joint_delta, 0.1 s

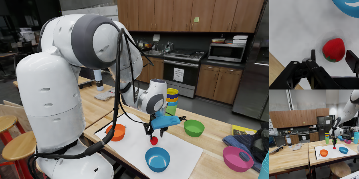R joints -1 1 -7 -148 1 149 -55, 439 -66 55, -1 1 -100, -71 70 1, 58. Camera -135 -297 647, 77 48 -43, 51 -86 -4

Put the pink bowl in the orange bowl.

R481460477522471447505484
